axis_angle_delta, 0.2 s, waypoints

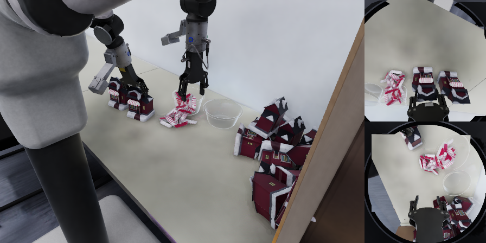R 376 -123 168, 0 -2 -100, 99 -15 0, 63. L 330 123 95, 34 10 -93, -33 94 -2, 60. Camera -115 -579 522, 58 59 -56, 72 -69 2

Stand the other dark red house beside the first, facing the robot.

right position: 0.0 0.0 0.0; rotation: -0.63 -0.33 0.70 0.1; gripper: 6.4
left position: 0.0 0.0 0.0; gripper: 7.0
